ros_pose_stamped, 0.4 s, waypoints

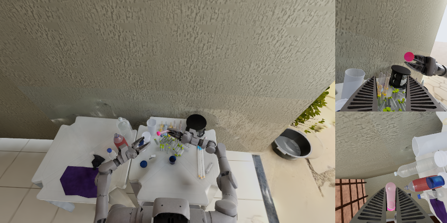R 599 36 293, 30 95 12, -19 19 -96, 21. L 523 205 260, 72 -69 -7, -66 -71 24, 70. Camera -72 -3 1317, 64 4 -76, 4 -100 -2
right_pose: {position: {x: 0.5987, y: 0.0357, z: 0.2931}, orientation: {x: -0.638, y: 0.178, z: -0.026, w: 0.749}}
right_gripper: {position: 0.0210}
left_pose: {position: {x: 0.5231, y: 0.2052, z: 0.2604}, orientation: {x: 0.705, y: -0.187, z: 0.598, w: 0.331}}
left_gripper: {position: 0.0701}

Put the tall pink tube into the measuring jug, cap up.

right_pose: {position: {x: 0.5989, y: 0.0361, z: 0.2933}, orientation: {x: -0.638, y: 0.178, z: -0.028, w: 0.749}}
right_gripper: {position: 0.0159}
left_pose: {position: {x: 0.5258, y: 0.1453, z: 0.3054}, orientation: {x: 0.633, y: -0.177, z: 0.630, w: 0.414}}
left_gripper: {position: 0.0715}
